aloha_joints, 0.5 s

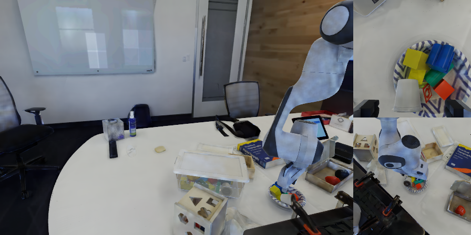R joints -9 40 8 -146 42 185 -23, 368 -58 113, -2 2 -100, 40 -92 -3, 71. Camera -147 603 660, 89 -28 -35, -29 -96 2
[-0.161, 0.693, 0.135, -2.549, 0.729, 3.235, -0.404, 0.91]

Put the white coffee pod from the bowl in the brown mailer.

[-0.162, 0.678, 0.146, -2.598, 0.684, 3.275, -0.354, 0.90]
